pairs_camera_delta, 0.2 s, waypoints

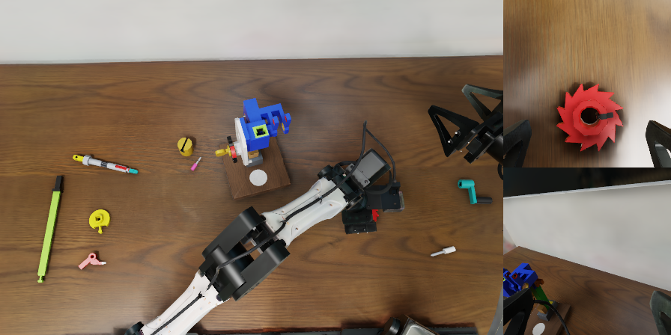R 327 -107 626, -58 -70 42, 81 -44 39, 88. L 273 103 931, 50 32 80, -1 93 -37, 85. Camera 932, 0 -38 -93

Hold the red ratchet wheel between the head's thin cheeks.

R: position x=+0 y=+0 z=+0 rotation rx=+0.1 ry=+0.1 rz=+0.0 grip=+1 | L: position x=+4 y=+3 z=+7 rotation rx=-0.2 ry=-0.1 rz=+0.0 grip=-1
